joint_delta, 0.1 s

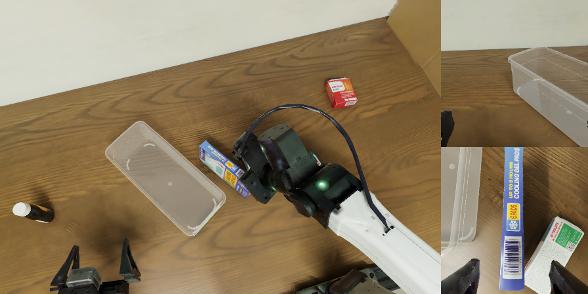R joints 20 77 57 -37 -7 -11, 315 -118 156, 45 29 -85, 53 -85 -1, 49. L joints -2 0 1 -7 7 -1, 242 223 169, 98 -14 -12, -14 -99 2, 95. Camera 154 -2 776, 35 -10 -93, -28 -96 0

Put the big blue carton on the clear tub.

R502504521499490492500
